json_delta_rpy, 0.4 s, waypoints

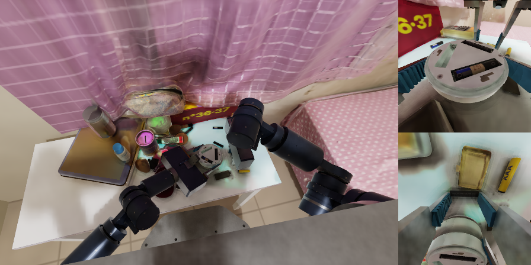R 412 -186 18, 0 0 -100, -100 -2 0, 42. L 419 -93 41, 43 -82 -38, -89 -46 0, 91. Base. Head -10 60. Camera 151 -12 701, 49 -8 -87, -17 -99 0

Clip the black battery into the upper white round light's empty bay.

{"right": {"position": {"x": 0.5, "y": -3.0, "z": 9.7}, "rotation": {"roll": -0.4, "pitch": -0.2, "yaw": 1.1}, "grip": 0.32}, "left": {"position": {"x": -0.1, "y": -0.2, "z": 0.1}, "rotation": {"roll": 0.0, "pitch": -0.1, "yaw": 0.0}, "grip": 0.82}, "head": {"pan": 0.0, "tilt": -0.1}}
